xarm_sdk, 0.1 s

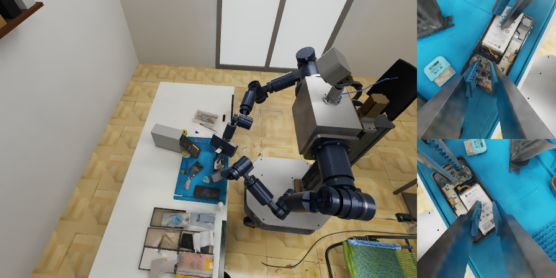R 456 16 28, 27 43 -86, 85 -53 1, 17. L 441 102 24, 25 -43 -87, -86 -51 0, 17. Camera 420 710 1197, 7 -59 -80, -99 -12 -1
right.set_servo_cartesian([456.3, 15.8, 28.2, 179.6, -30.5, 58.4])
right.set_gripper_position(159)
left.set_servo_cartesian([440.7, 102.0, 23.8, -180.0, -30.0, -59.6])
left.set_gripper_position(159)

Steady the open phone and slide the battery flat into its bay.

right.set_servo_cartesian([455.2, 19.5, 27.4, 179.8, -30.1, 58.3])
right.set_gripper_position(154)
left.set_servo_cartesian([440.5, 102.0, 23.8, -180.0, -30.0, -59.6])
